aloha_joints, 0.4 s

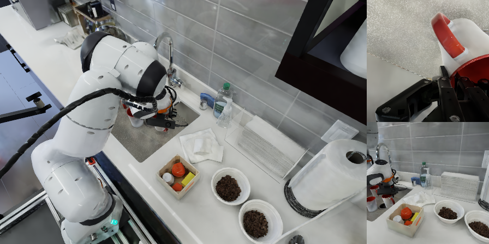R joints 2 40 27 -133 39 194 -58, 505 238 128, 26 24 -93, -60 80 4, 8. Camera 76 -370 1047, 41 45 -79, 74 -68 0
[0.035, 0.704, 0.472, -2.318, 0.689, 3.383, -1.009, 0.09]

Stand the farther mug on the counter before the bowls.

[-0.264, 0.330, 0.673, -2.592, 0.707, 3.209, -1.025, 0.00]
